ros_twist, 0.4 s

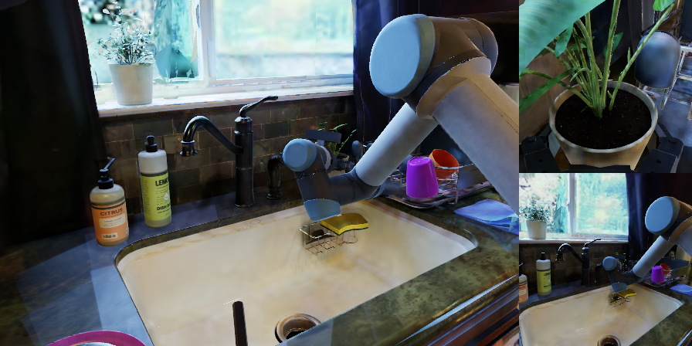R 749 -98 69, 44 -83 -34, -88 -47 0, 70. Camera -30 651 396, 81 -50 -32, -53 -85 0

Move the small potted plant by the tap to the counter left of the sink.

twist: {linear: {x: 0.000, y: 0.000, z: 0.000}, angular: {x: 0.00, y: 0.00, z: 0.00}}
gripper: {position: 0.030}
